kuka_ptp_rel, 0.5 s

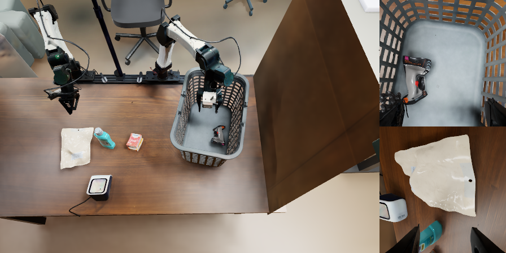R joints 21 61 35 -24 13 105, 288 -181 139, 66 1 -75, -75 -1 -66, 45. L joints 43 104 103 -66 23 42, 353 489 251, 55 -5 -84, -7 -100 1, 72. Camera 919 392 1192, -45 1 -89, 0 100 1

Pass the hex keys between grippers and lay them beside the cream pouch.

R: GRIP(45.7)
L: PTP_REL {A1 1.87, A2 4.98, A3 -3.12, A4 4.86, A5 -1.77, A6 1.79}
L: GRIP(70.8)
